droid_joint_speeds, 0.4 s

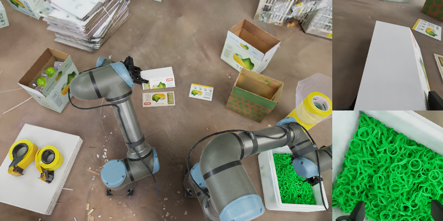R joints -159 -86 -118 -68 91 -6, 26 -639 174, 0 1 -100, -89 -45 0, 87. L joints -67 -131 -95 -71 37 107, 654 100 28, 5 -86 -51, -95 -20 24, 79. Camera -231 -43 1269, 46 1 -89, 1 -100 -1

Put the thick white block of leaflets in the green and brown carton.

[0.00, 0.00, 0.00, 0.00, 0.00, 0.00, 0.00, -0.02, 0.04, 0.00, 0.03, 0.05, -0.08, 0.56]
